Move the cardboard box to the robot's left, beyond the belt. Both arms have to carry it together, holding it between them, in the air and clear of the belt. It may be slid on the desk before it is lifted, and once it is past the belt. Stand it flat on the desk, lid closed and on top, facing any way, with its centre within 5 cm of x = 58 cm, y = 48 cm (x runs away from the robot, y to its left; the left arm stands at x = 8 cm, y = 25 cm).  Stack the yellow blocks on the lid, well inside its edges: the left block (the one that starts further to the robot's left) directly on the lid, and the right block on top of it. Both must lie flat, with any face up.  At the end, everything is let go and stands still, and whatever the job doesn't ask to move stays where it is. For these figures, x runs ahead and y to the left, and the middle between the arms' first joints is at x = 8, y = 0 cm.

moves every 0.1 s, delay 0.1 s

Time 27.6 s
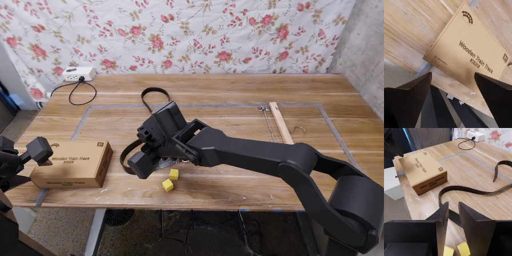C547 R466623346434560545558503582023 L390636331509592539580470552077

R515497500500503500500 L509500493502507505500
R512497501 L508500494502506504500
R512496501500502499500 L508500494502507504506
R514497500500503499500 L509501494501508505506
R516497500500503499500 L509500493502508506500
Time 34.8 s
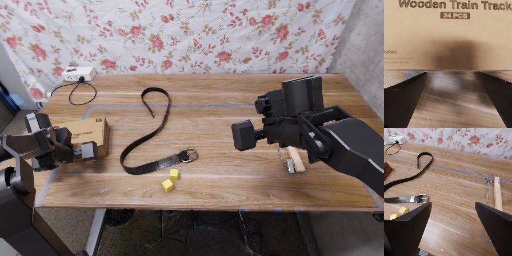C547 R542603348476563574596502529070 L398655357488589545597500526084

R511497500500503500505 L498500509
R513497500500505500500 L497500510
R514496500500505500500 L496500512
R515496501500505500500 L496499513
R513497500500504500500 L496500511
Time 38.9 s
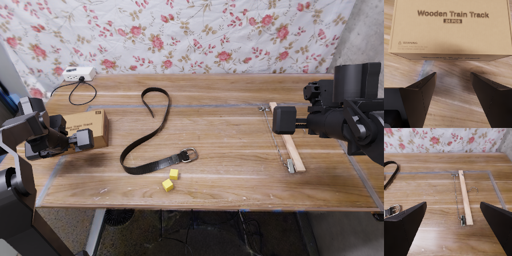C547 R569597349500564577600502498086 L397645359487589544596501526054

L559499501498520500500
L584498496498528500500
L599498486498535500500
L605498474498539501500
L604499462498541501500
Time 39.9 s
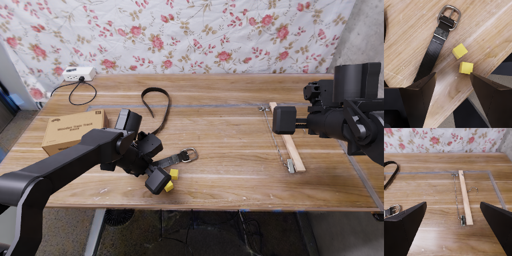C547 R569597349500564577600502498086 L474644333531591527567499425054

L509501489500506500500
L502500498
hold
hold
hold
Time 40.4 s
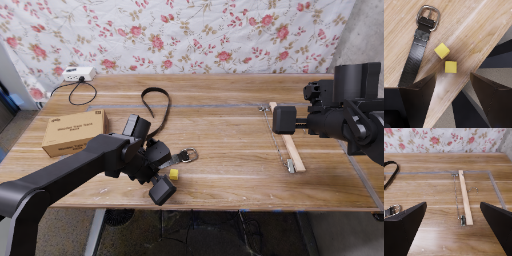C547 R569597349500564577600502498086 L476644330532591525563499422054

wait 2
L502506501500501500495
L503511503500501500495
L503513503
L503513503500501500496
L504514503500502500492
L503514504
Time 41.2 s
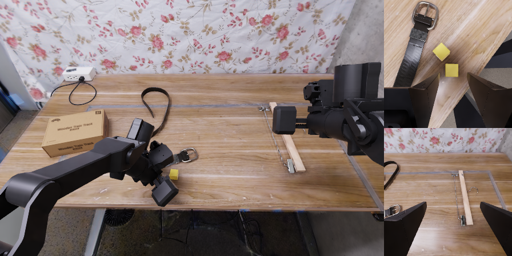C547 R569597349500564577600502498086 L478651332533591525561499421040

L502509502500501500505
L502510501
L502512501
L502513501
L501513500
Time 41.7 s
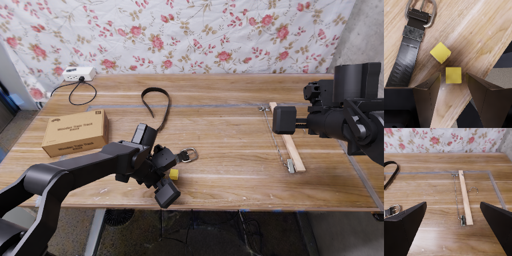C547 R569597349500564577600502498086 L479656333534591524560499420040

L500508500500500500475
L500503500500500500475
L500501500500500500487
L500501500500500500494
L500500499500500500494
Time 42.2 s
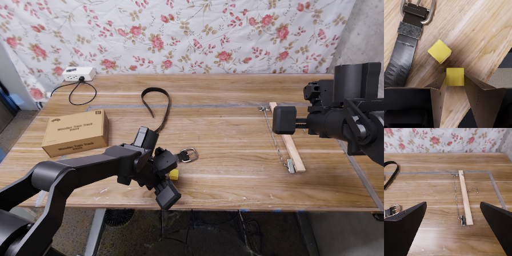C547 R569597349500564577600502498086 L479658333534591525560500420022

L499501499499499500494
L499495499499499500504
L500488500
L500488501
L500488501
L500486500
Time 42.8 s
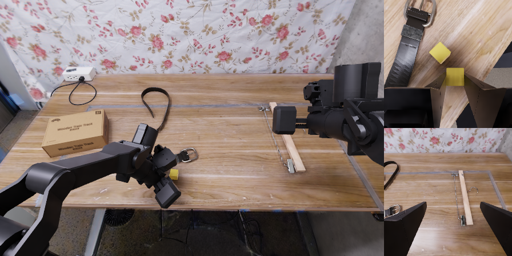C547 R569597349500564577600502498086 L479654333533591524560499420022

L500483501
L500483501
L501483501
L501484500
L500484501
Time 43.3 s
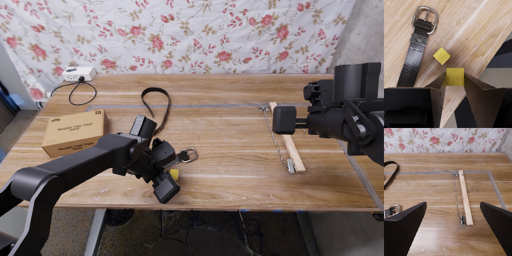C547 R569597349500564577600502498086 L479647333533591524560499420008

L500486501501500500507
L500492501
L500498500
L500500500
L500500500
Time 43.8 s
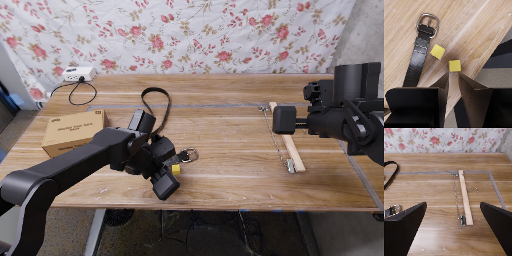C547 R569597349500564577600502498086 L479643333533591525560499420014

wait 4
L503505501500499500531
L505511500500498500531
L506514500500497500518
L504509500
L503510500499497501495
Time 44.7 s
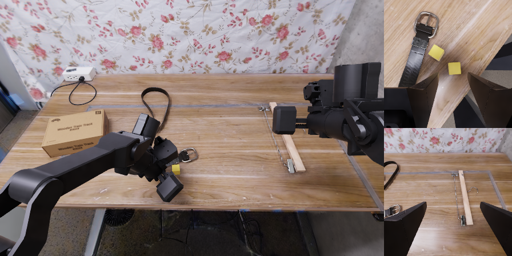C547 R569597349500564577600502498086 L481647333532591526563500422044

L504512500499496500500
L506515500499496500500
L505513501500496500500
L504514501
L503515500
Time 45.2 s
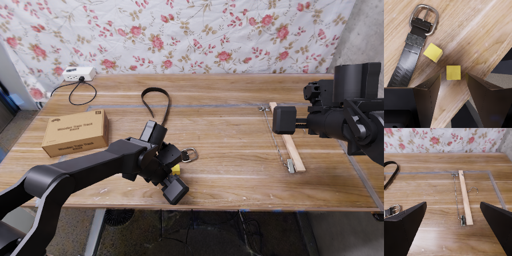C547 R569597349500564577600502498086 L484653334530591528567500426040

L501510500
L500509500
L501511501
L501509500499501500475
L500503500500500500475
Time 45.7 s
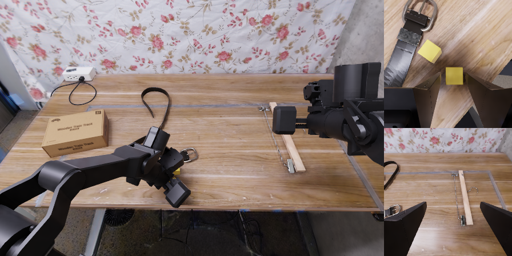C547 R569597349500564577600502498086 L484658334530591527567500426025

L500501500500500500487
L499501500500500500494
L499501500500500500494
L500500500500500500494
L500494500500500500504
L500489500
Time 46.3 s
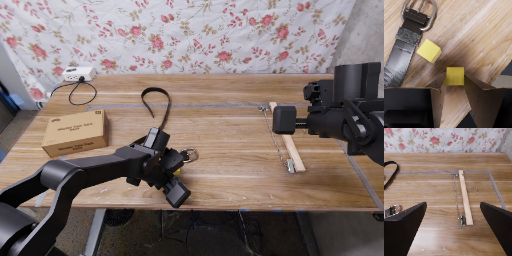C547 R569597349500564577600502498086 L484657334531591527567500426022

L500489500
L500488500
L500486500
L500484501
L500484501
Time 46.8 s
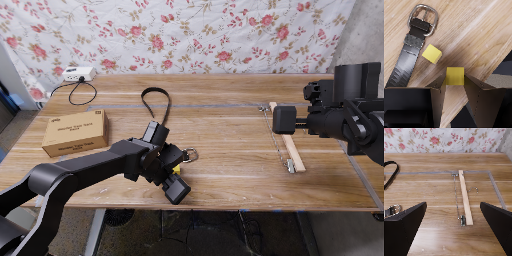C547 R569597349500564577600502498086 L484651334531591527567500426022

L500484501
L500484501
L500485500
L500486501
L500493500
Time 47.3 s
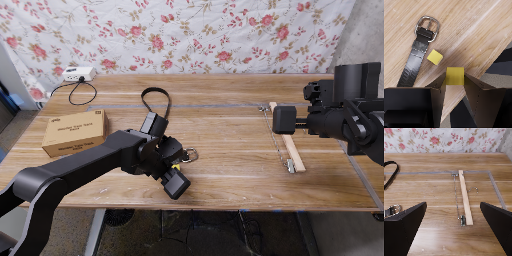C547 R569597349500564577600502498086 L484643334531591527567500426022

L500498501
hold
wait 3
L499498504500499500500
L494495513500496500500
L486492525499491501500
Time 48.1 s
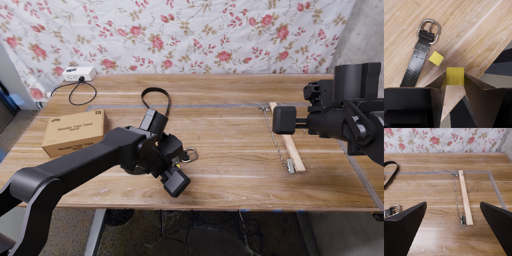C547 R569597349500564577600502498086 L483642336530591528568500427022

L477489537500486501500
L468486546500482500500
L457486553500480500500
L447485556500477500500
L437486555499475500500
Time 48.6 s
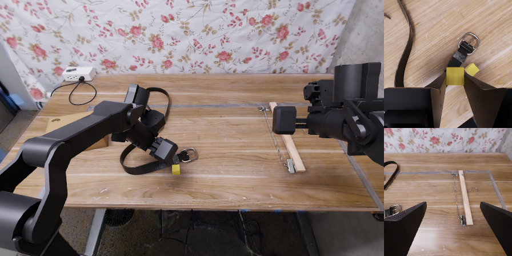C547 R569597349500564577600502498086 L466636359520591536587500451022

L427487553500474500500
L419490547500474500500
L414493539500474500500
L412495530500474500500
L414497520500476500500
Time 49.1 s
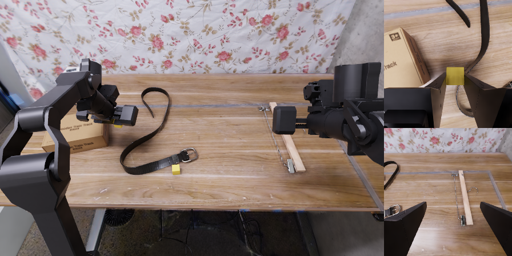C547 R569597349500564577600502498086 L422632382500592540600501499022

L418499512500478500500
L428501505499481500500
L440502500499485500500
L456502498500489500500
L474502498500493500500
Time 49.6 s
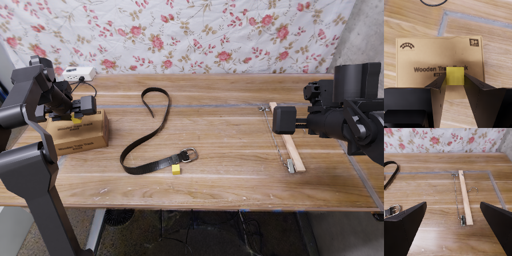C547 R569597349500564577600502498086 L392633383489592538597501525022

L490501499500497500500
hold
hold
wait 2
L500507500
L500512500
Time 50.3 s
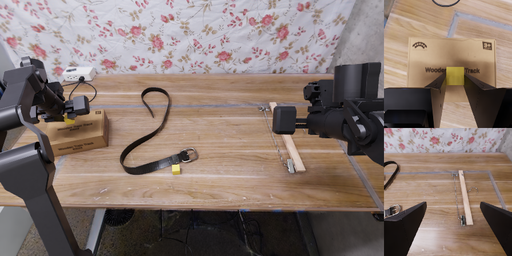C547 R569597349500564577600502498086 L390635383488592538596501527022

L500513500
L500511500
L500512500
L500510500
L500507500
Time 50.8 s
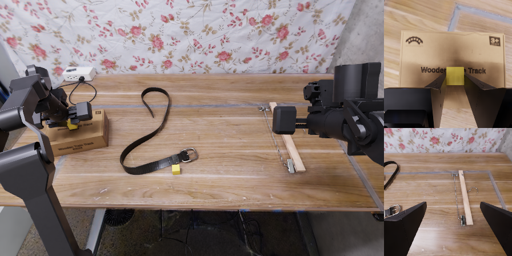C547 R569597349500564577600502498086 L390640383488592538596501527022

L500506500
L500505500
L500505500
L500504500
L500503500
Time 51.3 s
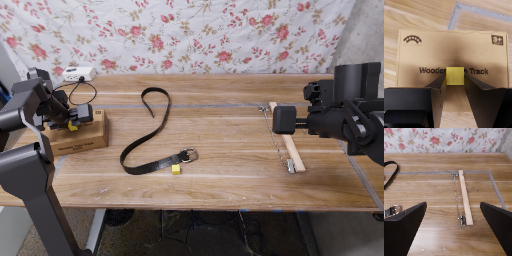C547 R569597349500564577600502498086 L390641383488591539596501527022

L500503499499500499522
L500503499499500499522
L501503500500500500515
hold
hold
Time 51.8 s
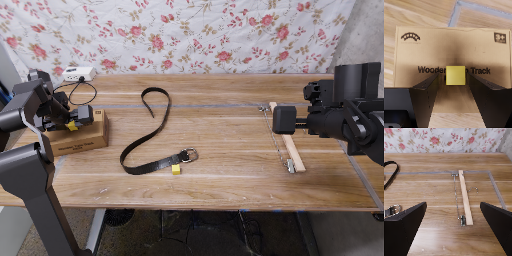C547 R569597349500564577600502498086 L390642383488592538596501527044

hold
hold
L500494498
L501488497
L501484497
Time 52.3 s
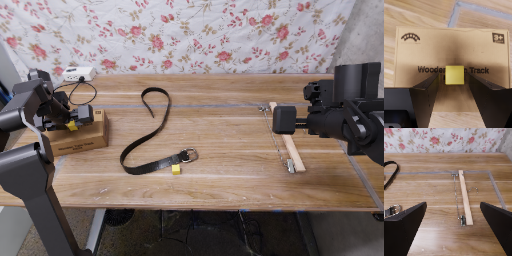C547 R569597349500564577600502498086 L390640382488592538596501527044

L500489497
L501490497500500500512
L501488497500500500512
L502485497500500500507
L502486496
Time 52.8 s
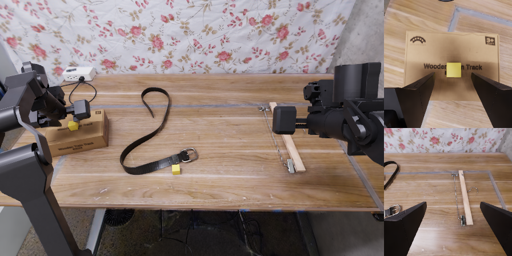C547 R569597349500564577600502498086 L391633380488592538596501528056

L501486496
L500488498
L501494499
hold
hold
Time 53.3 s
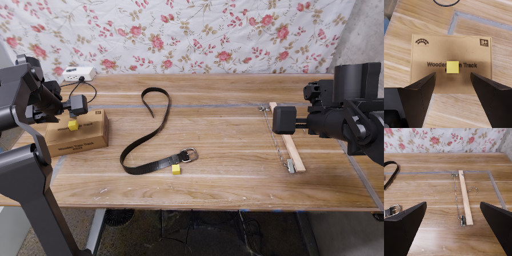C547 R569597349500564577600502498086 L391630380488592538596501528056

hold
L506500501
L521502503499501500500
L542505505499502499500
L563507505498503499500
L579509501498503499500
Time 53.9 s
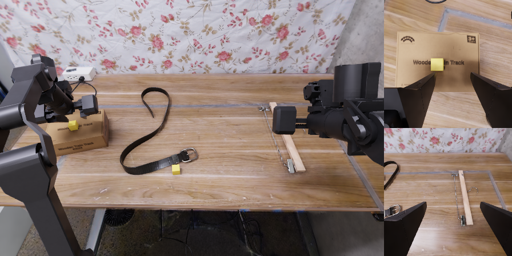C547 R569597349500564577600502498086 L410631381490593536597501525056

L590510494498503500500
L595513484499503500500
L596514474499504500500
L593515463499504500500
L585515455500504501500
